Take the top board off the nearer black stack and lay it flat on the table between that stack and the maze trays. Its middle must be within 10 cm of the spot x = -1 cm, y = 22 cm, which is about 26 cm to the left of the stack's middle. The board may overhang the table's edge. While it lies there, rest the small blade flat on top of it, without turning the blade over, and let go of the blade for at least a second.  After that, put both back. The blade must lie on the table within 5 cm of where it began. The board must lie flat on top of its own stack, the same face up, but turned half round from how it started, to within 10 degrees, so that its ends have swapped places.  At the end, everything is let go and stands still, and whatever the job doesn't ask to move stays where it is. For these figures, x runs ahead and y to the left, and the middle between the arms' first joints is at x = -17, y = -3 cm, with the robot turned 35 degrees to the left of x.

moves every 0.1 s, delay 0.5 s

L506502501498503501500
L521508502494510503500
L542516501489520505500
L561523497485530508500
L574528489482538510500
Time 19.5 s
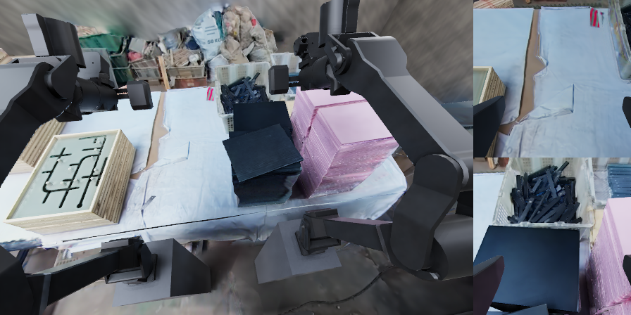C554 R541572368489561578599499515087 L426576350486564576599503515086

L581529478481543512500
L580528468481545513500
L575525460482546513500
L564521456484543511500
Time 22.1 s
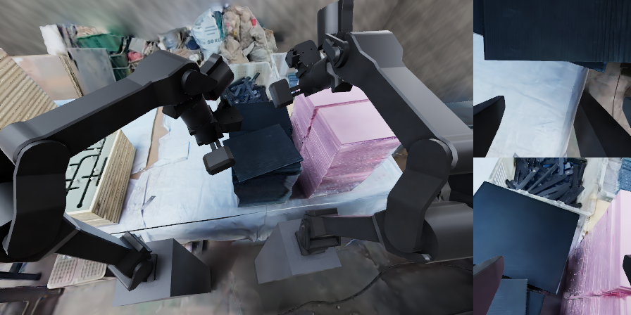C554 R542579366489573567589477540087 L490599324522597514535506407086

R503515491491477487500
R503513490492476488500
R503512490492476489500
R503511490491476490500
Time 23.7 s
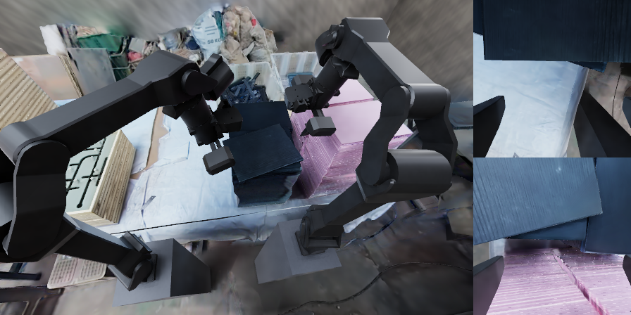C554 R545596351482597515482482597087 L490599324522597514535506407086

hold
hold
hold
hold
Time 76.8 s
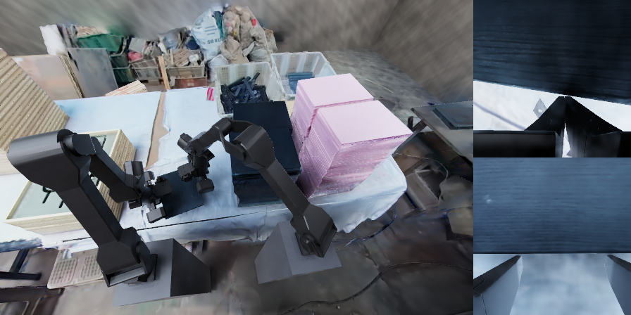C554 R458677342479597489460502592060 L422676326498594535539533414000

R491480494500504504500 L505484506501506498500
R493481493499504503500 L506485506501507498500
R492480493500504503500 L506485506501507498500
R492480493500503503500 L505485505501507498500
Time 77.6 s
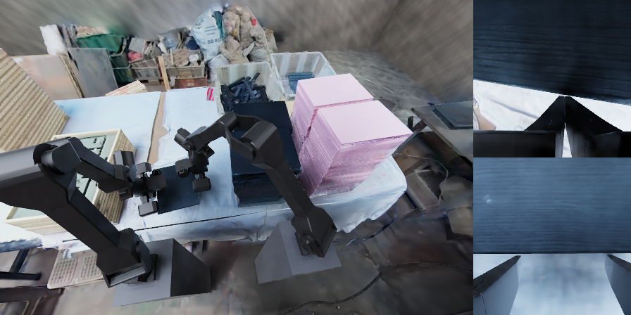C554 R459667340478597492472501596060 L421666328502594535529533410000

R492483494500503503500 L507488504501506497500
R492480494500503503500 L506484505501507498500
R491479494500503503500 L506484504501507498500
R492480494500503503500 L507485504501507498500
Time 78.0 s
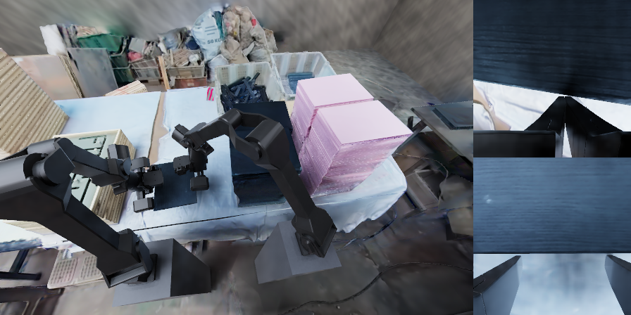C554 R459661339477597494478501598060 L420661330505594535522533408000

R492480494500504504500 L507486504501507498500
R492480494500504504500 L507485504500507497500
R492480494500503503500 L507485504501507497500
R492485496500501503500 L507491503501505498500
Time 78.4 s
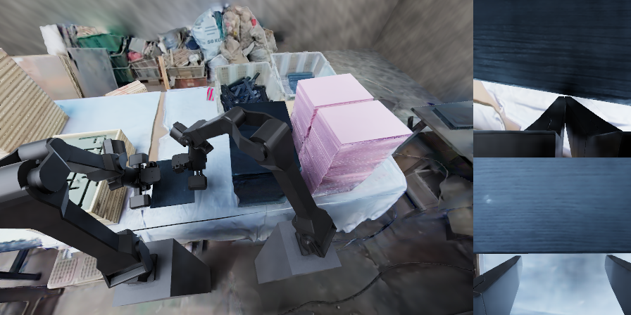C554 R459657338477597496484501599060 L420656331507593535517534407000

R492485497501502503500 L508491503501505498500
R493482495501503504500 L509488503500506497500
R493479494501503504500 L508485504500507497500
R494480495500503503500 L509485503501507498500
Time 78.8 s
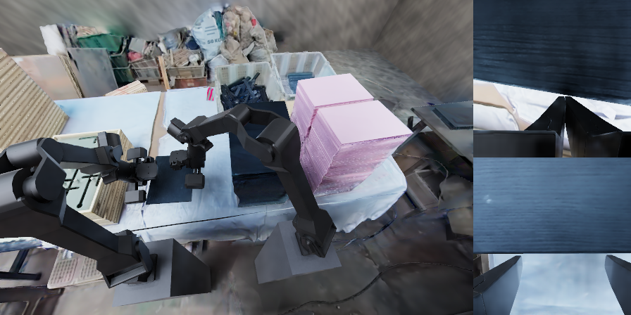C554 R459650337477597497492501600060 L420649333510593535510534406000

R493480495501503503500 L509486503501507498500
R493480495501504503500 L508485503501507497500
R493480496501504503500 L509485504500507497500
R493479496500504503500 L509485503500507498500
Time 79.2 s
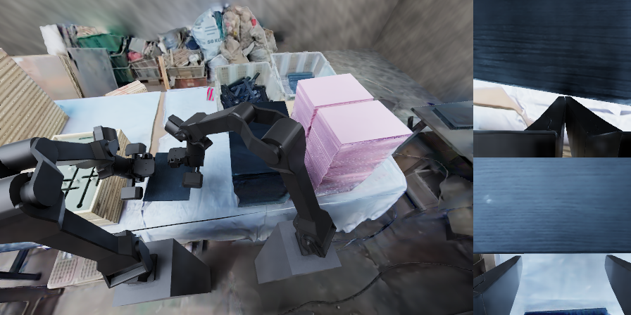C554 R460646336477597499496500600060 L420646334511593535506534406000

R493485496500502503500 L509490502501505498500
R494485496501502504500 L510491501501505497500
R495484496501503504500 L511489502500505497500
R495480496501504503500 L512486503500507498500
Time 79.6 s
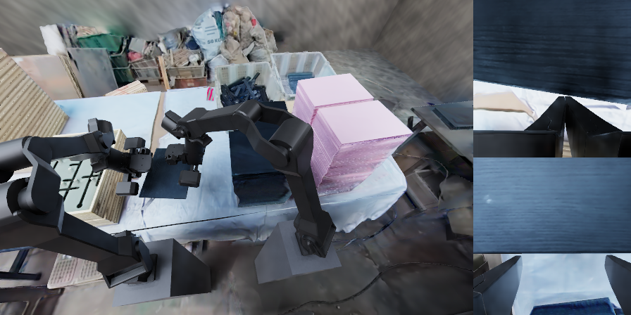C554 R460640335477597501503499600060 L420640335514593534499535406000

R496480496501504503500 L512486502500507498500
R496480496501503504500 L511486502500507497500
R496481496501504504500 L511486503500507497500
R496481496501504503500 L512486502500507497500
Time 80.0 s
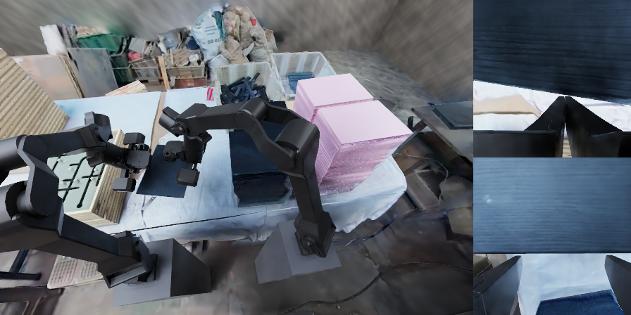C554 R461635334477597503509499600060 L421635336516593534493535407000

R496480496501504503500 L512487502500507498500
R495485498501502503500 L510492501500505498500
R496485498501502503500 L512492501500505497500
R498484497501503503500 L514490502500505497500
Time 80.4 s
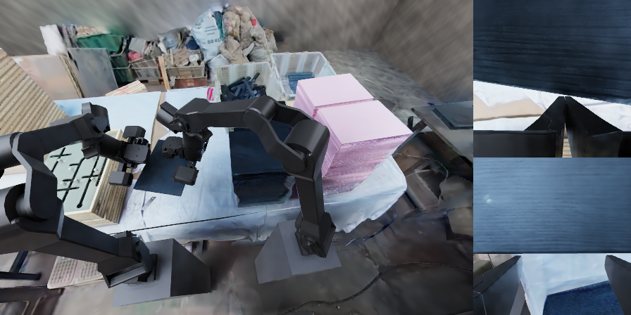C554 R462630333477597505515499599060 L422630338518593533488536407000

R499482497501504503500 L515487502500506498500
R499483497501504503500 L515487502500507498500
R499483497501504504500 L515487502500507497500
R499483498501504504500 L515487502500507497500
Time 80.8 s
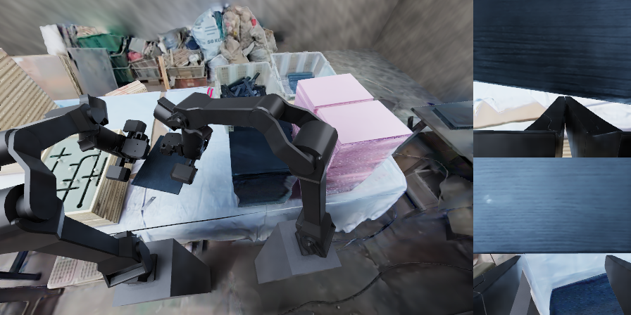C554 R463626331478597506520498598060 L424625339519593532482536408000

R500483498501504503500 L516488502500506497500
R499483497501504503500 L516488501500506498500
R497487499501502503500 L513492500500505498500
R499489499501502503500 L514493500500505497500
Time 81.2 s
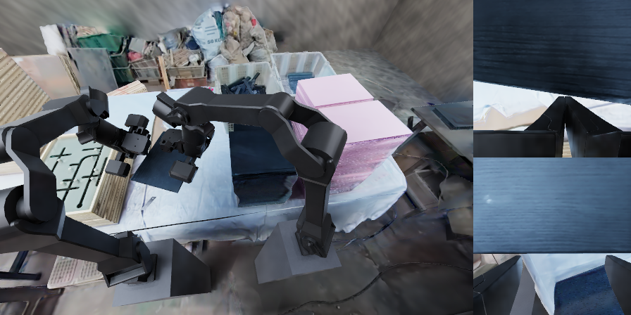C554 R465620330478597509527498596060 L427620340521593531475536410000

R501487499502503503500 L517493501500506497500
R503487498501504503500 L520491501500507497500
R503487498501504503500 L519491501500507498500
R503487499501504503500 L519492500499506498500
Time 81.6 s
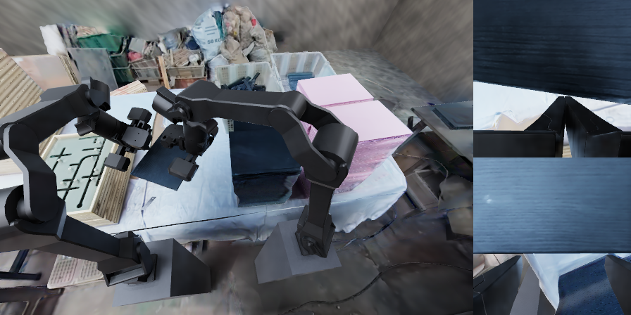C554 R468616329479597510533498594060 L430615342523592530470537412000

R503487498502504503500 L520491501499506498500
R504487499502504503500 L519491501499506497500
R503487499501504503500 L519491500499507497500
R500490500501503503500 L515495499500505497500
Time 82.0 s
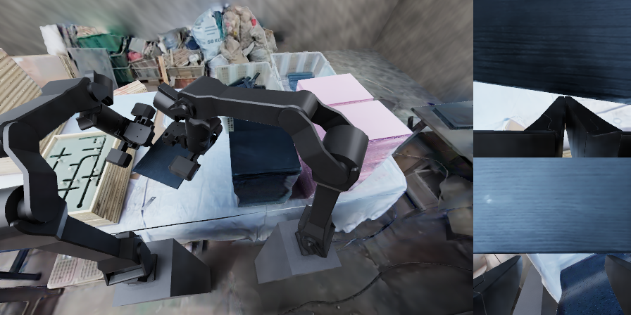C554 R470613328479597511537497593060 L433613343525592530465537414000

R501492500502503503500 L516496500500505498500
R503493500502503503500 L519497500499505498500
R505492500501504503500 L523495500500506497500
R506492500501504503500 L522496499499507497500
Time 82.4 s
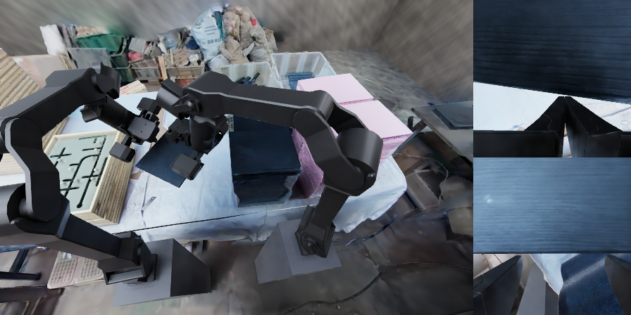C554 R474609327480597514544496590060 L438609344527592528460537416000

R506492499501504502500 L522496499499507498500
R505492499502504502500 L522496500499507498500
R506493500502504503500 L523496500499506497500
R506493500502504503500 L522495500499506497500
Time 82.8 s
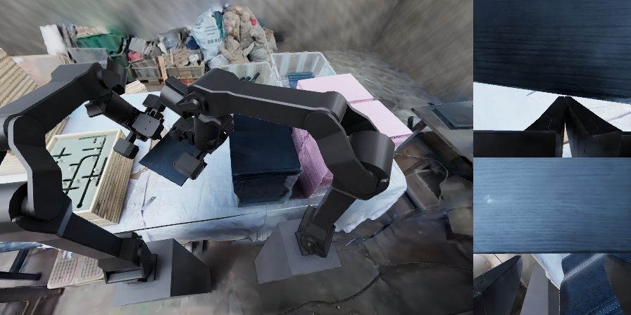C554 R477608326481597515548496588060 L442607345527592527455537419000

R502494501502503503500 L517497498499505498500
R501495501501503503500 L517499498499505498500
R504496501501503502500 L520500498499505497500
R506496501502504502500 L523499499500506497500
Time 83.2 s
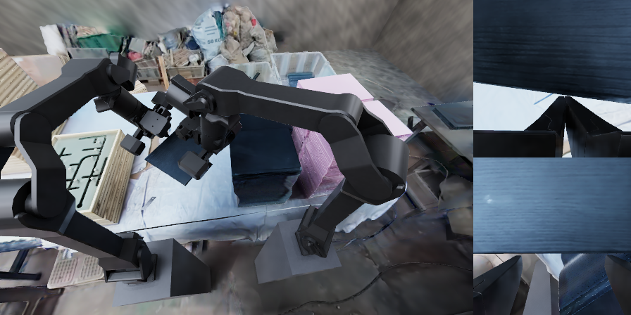C554 R482606325482597516553496585060 L447606346529592526450537422000

R506496501502504503500 L523499499499507498500
R506496500502504503500 L523498499499507498500
R507496501502504503500 L523499499499506498500
R506496501502504502500 L522499498499506497500
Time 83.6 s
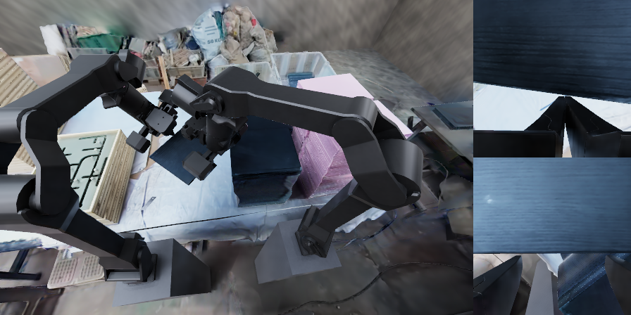C554 R485605325482597518557496582060 L452605347530592524446537424000

R506496501502504502500 L523499498499506497500
R502496502501503503500 L517499497499505498500
R503496502501503503500 L517500497499505498500
R505496502502504503500 L520499498499506498500
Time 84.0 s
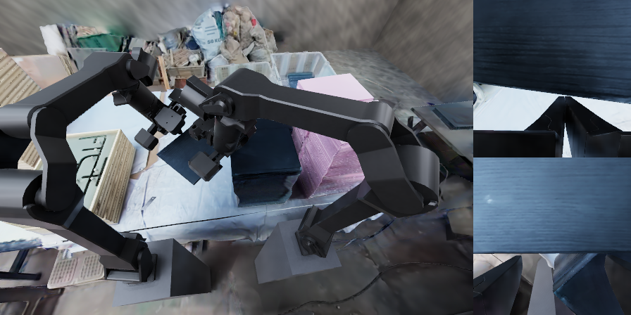C554 R490605324483597519562495578060 L458605348531592523442538428000

R506496501502504502500 L523499498499507498500
R506496501502504502500 L523499498499507498500
R506497501502504502500 L522500497498506498500
R506497501501504503500 L522500497498506498500
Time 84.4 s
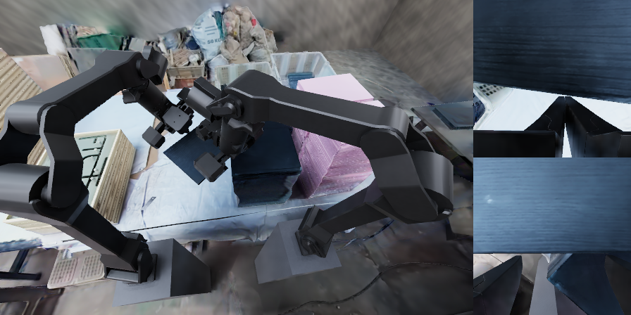C554 R493605323484597520566495575060 L463605349533592522438538431000

R507497502501504503500 L522500497498506498500
R507497502502504502500 L523500497499506498500
R503497502502503502500 L518500496499505498500
R502497502502503502500 L517499496498505498500
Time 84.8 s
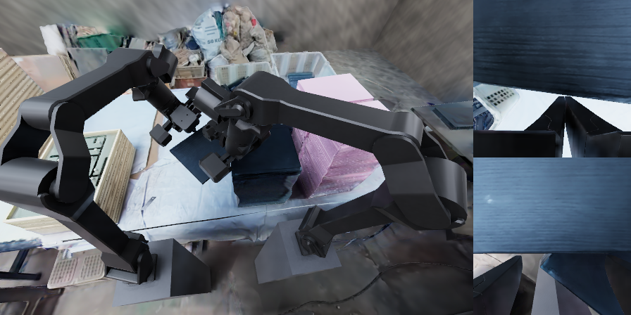C554 R497605322485597521570495571060 L469604350534592520434538435000

R504496503502503502500 L519499496498506498500
R506496502502504502500 L522499497499507498500
R507497502502504502500 L523499496499507498500
R507497502502504503500 L522499496498506498500
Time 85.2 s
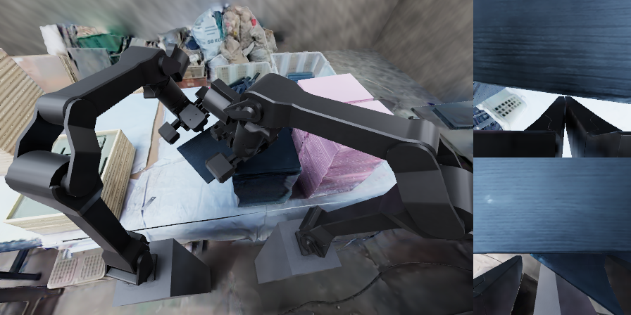C554 R502605322486597522574496567060 L474605351534592518431538439000

R507497502502504502500 L523499496498506498500
R507497502502504502500 L522500496498506498500
R507496502502505502500 L522499496499507498500
R503497503502503502500 L517500495499505499500
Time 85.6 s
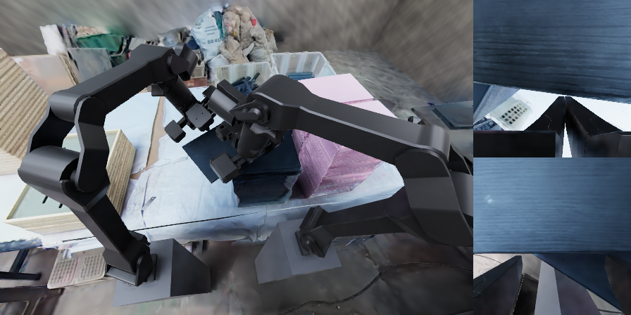C554 R505605321487596523577495563060 L479605352535592516428538442000

R503497503502503502500 L517499495498505499500
R505497503502503502500 L519499495498505498500
R507496503502504502500 L522499496499506498500
R507497503502505502500 L523500495498507498500
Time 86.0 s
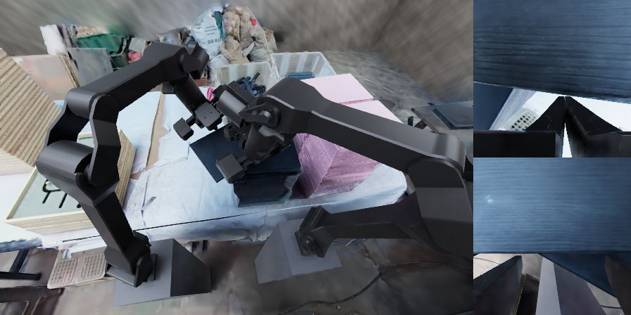C554 R509605321488596524581496559060 L485605353536592514424538446000

R507497503502505502500 L523499495498507498500
R507496502502504502500 L522499495498507499500
R508497502502504502500 L522499494498506499500
R508497503502504502500 L522499494499507498500
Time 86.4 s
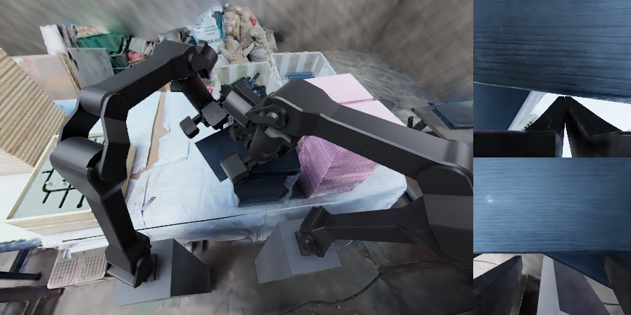C554 R512605320489596524583496555060 L490604353536592513422537450000

R504497504502503501500 L516500494499505498500
R503496504502503501500 L516500494498505499500
R505496504502504502500 L519499494498505499500
R508497503502504502500 L522499494498506499500
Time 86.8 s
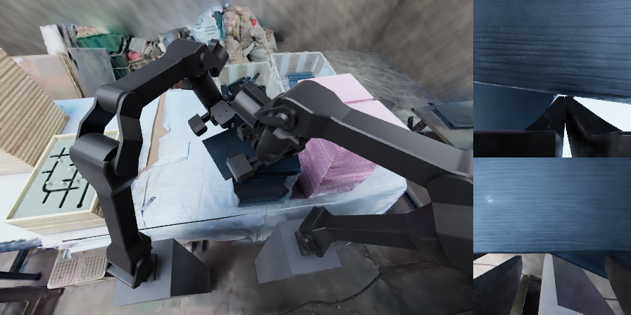C554 R516605320490596525587496550060 L496604354537593510419537455000

R508497503502504501500 L522499494498506499500
R508497503503504501500 L521499494498507499500
R508497503503505501500 L521499494498507498500
R508497503502505502500 L521499493498506498500
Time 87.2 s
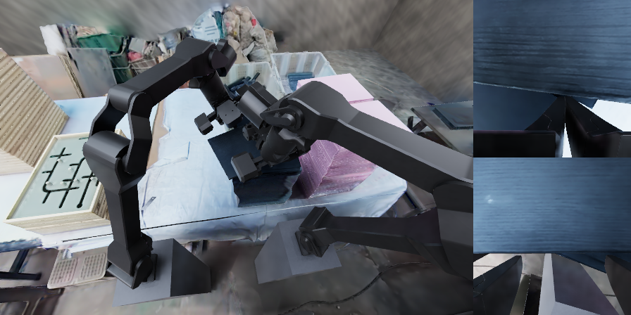C554 R520605319491596525589497545060 L501605355537593509416537460000

R508497503502504502500 L522499493498506499500
R504497504502503501500 L516499493498505499500
R500503504 L510505493498503499500
R498507505 L506509493498502499500
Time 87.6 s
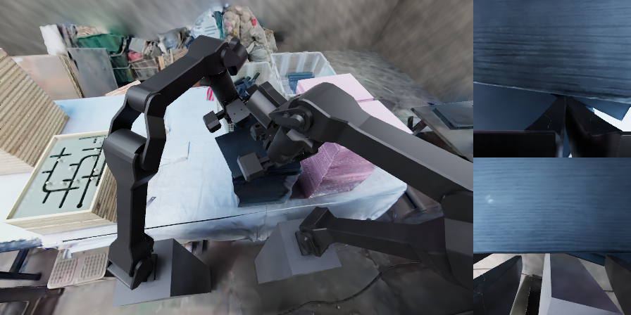C554 R523605319492596526591497541060 L507605356537593506414537464000

R498509504 L507512492498502499500
R498507505 L507510492498502499500
R498503504 L506506492498502499500
R499502504 L506504493498502498500
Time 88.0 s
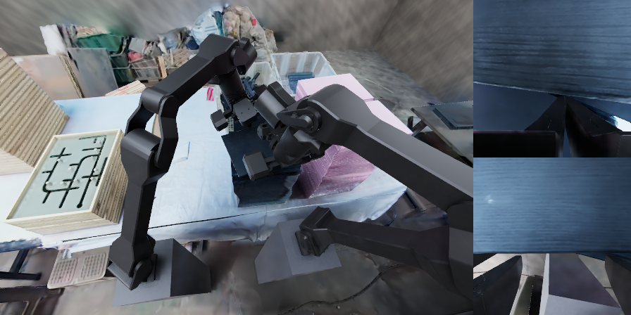C554 R526605319493596526593497536060 L511605356537593505413537468000

R498503505503500501500 L506505492498502498500
R499503503 L506504495498502499500
R499501501 L504502496
R500501500 L504501497498502499500
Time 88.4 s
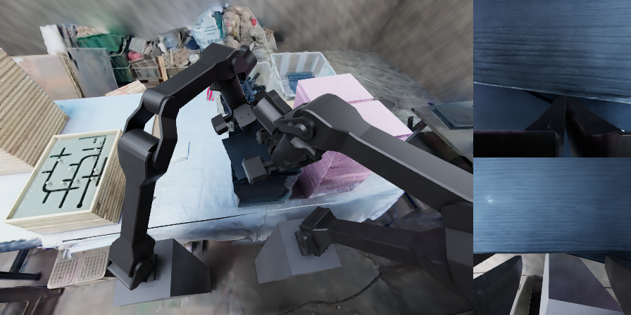C554 R526610319493596526593497536060 L511609356537593504412536468000

L504501496
R500499500 L504500497
R500499498 L503500499
R500500498 L502500500
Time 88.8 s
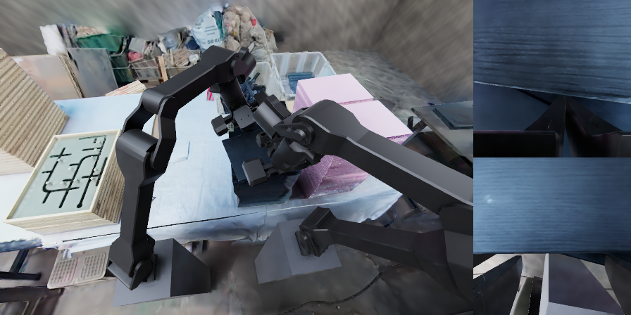C554 R526611319493596527593497536060 L512610356538593504413537468000

R500501498 L501500501
R500501497 L501499502
R501500497 L501499502
R502497496 L499495504
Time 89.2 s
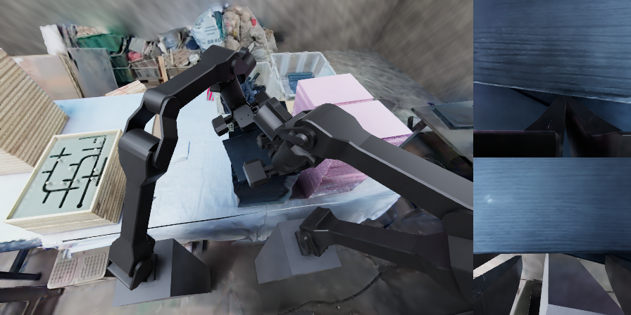C554 R527612318492595529593497536060 L512610356538592502413537468000

R502493494 L497493505
R502495496 L499494504
R501498499
hold
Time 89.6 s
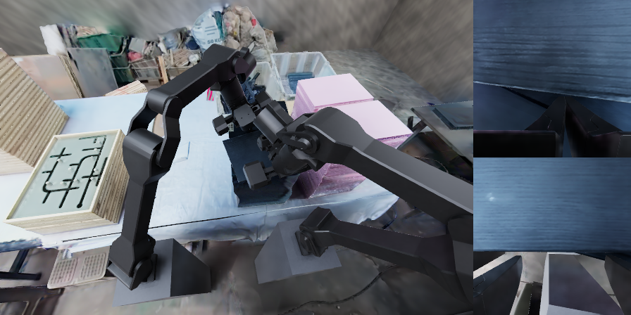C554 R527612317492595530593497536060 L513610355539592500413537468000

hold
hold
R501494499500500501526 L497494499501500499540
R502489498501500501526 L494489499502500498540
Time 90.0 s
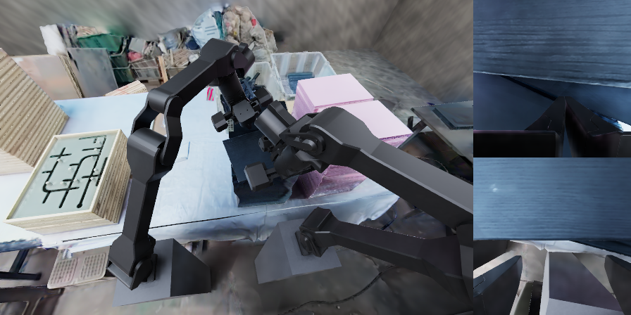C554 R527610316492595530593497536060 L512608357539592500413537468000

R502486498501500501514 L493487498503501498540
R502487498 L493487499503500498540
R502486499501500501500 L493487499503500498539
R502486498 L493487499502500498528
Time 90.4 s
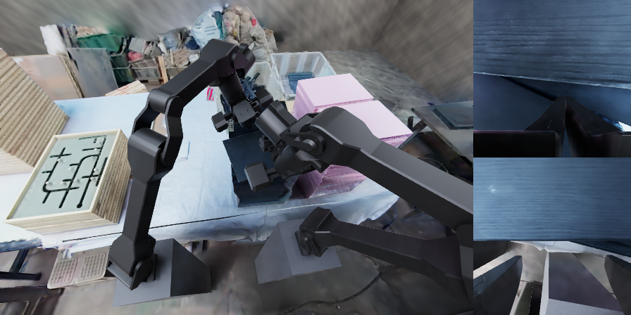C554 R528610316492595531593497535071 L512608357539592500413537469008

R502486498501500501500 L493487498503500498506
R502488498 L494489499
R502489499 L494489498502500499500
R502488498501499500500 L493487499503500498500
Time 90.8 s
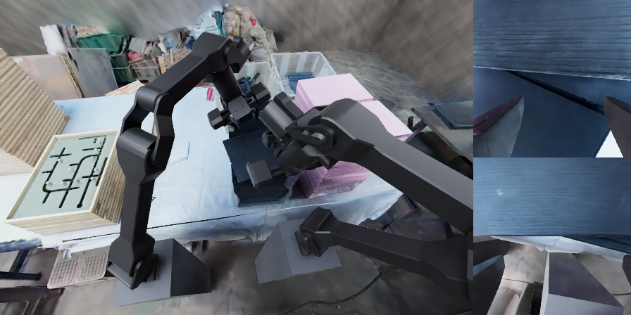C554 R528605315491594532594498535086 L509603357542591503414541470069

R502486498502499501500 L493486499503501498500
R502486498 L493488499502500498500
R502487498 L493487498503500498500
R502487498501500501500 L493486498503500498500
